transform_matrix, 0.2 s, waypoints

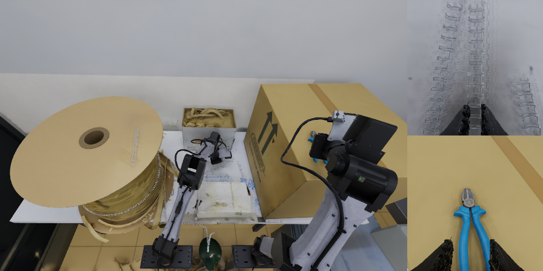R 249 -327 555, 74 -40 -54, -37 -91 17, 32. L 509 -68 15, 12 -41 -91, -99 -11 -8, 12. Camera -72 57 959, 64 -2 -76, 0 -100 2
right matrix: 0.560 -0.370 0.742 0.249 -0.074 -0.914 -0.400 -0.327 0.825 0.169 -0.539 0.555; gripper: 0.032
left matrix: 0.064 -0.991 0.117 0.509 -0.907 -0.107 -0.407 -0.068 0.416 -0.080 -0.906 0.015; gripper: 0.012

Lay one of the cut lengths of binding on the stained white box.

right matrix: 0.562 -0.373 0.738 0.247 -0.072 -0.911 -0.406 -0.327 0.824 0.175 -0.538 0.557
left matrix: 0.077 -0.991 0.108 0.507 -0.912 -0.113 -0.393 -0.066 0.402 -0.069 -0.913 0.016; gripper: 0.000
